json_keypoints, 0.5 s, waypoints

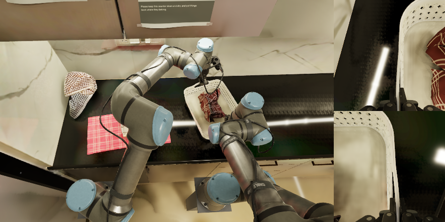R 281 -388 102, 0 0 -100, -96 -29 0, 6. L 607 -288 99, 4 -13 -99, -96 -29 0, 6. Camera -98 -40 1024, 49 -3 -87, -4 -100 1
{"right": {"points": [281.6, -387.6, 221.7, 293.7, -384.1, 101.6, 268.6, -391.9, 101.7]}, "left": {"points": [602.0, -273.3, 217.7, 594.1, -292.2, 98.8, 619.2, -284.5, 98.8]}}

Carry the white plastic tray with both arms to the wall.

{"right": {"points": [342.2, -434.3, 222.2, 350.6, -428.4, 102.2, 334.2, -440.4, 102.1]}, "left": {"points": [605.0, -218.4, 220.9, 606.7, -237.3, 102.0, 623.1, -225.2, 102.1]}}
